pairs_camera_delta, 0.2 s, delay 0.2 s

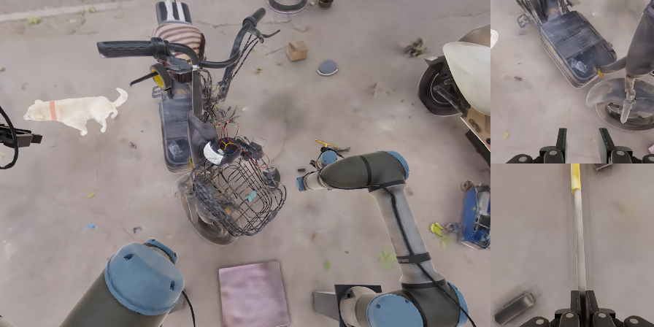R 451 29 1519, 14 17 97, 90 40 -20, 9. L -533 -67 614, 18 1 98, 92 35 -17, 32. Camera 1467, 0 -43 -90

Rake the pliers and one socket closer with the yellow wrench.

R: position x=+1 y=+21 z=-12 rotation rx=-1.0 ry=-1.7 rz=-2.5 grip=-9 | L: position x=+0 y=+0 z=+0 rotation rx=+0.0 ry=+0.0 rz=+0.1 grip=-1
